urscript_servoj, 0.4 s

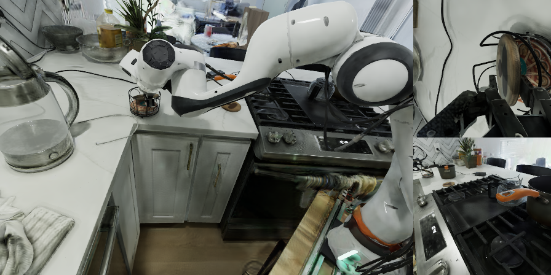R joints 19 37 3 -80 -60 141 -6, 817 228 95, 69 -30 -66, -61 25 -75, 28. Camera 201 600 472, 48 -62 -62, -70 -69 15
servoj([0.3371, 0.6388, 0.0512, -1.4025, -1.0531, 2.4538, -0.1008])
rq_move(171)

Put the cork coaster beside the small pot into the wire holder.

servoj([0.3447, 0.6547, 0.0387, -1.3870, -1.0688, 2.4724, -0.0817])
